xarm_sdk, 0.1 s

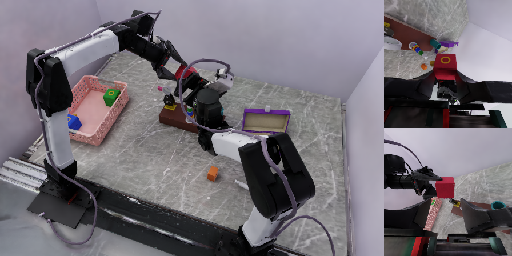R 377 6 238, 90 44 2, 36 -70 -62, 82. L 426 58 245, 36 -70 -61, 48 -43 77, 54. Camera -211 -204 799, 59 21 -78, 33 -95 -1
right.set_servo_cartesian([377.4, 5.7, 238.3, -87.8, -51.6, -65.7])
right.set_gripper_position(786)
left.set_servo_cartesian([425.9, 57.9, 244.7, 128.7, 10.5, 35.3])
left.set_gripper_position(518)

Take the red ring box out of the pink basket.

right.set_servo_cartesian([393.8, 14.5, 237.4, -90.2, -52.3, -63.8])
right.set_gripper_position(789)
left.set_gripper_position(124)
